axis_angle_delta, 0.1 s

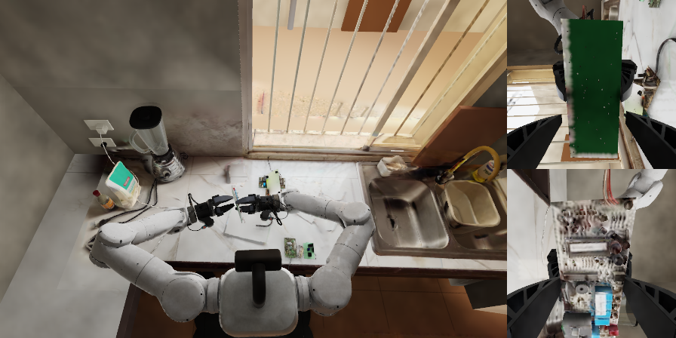R 393 70 171, -9 99 5, -1 -5 100, 61. L 405 99 172, 32 -95 0, 2 1 -100, 82. Camera -120 23 1229, 55 -2 -83, -3 -100 1

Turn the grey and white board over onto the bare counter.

right position: 0.0 -2.0 -0.1; rotation: -0.87 -0.41 0.27 0.3; gripper: 3.1
left position: -0.9 4.8 0.5; rotation: 0.84 -0.51 0.21 0.4; gripper: 8.2
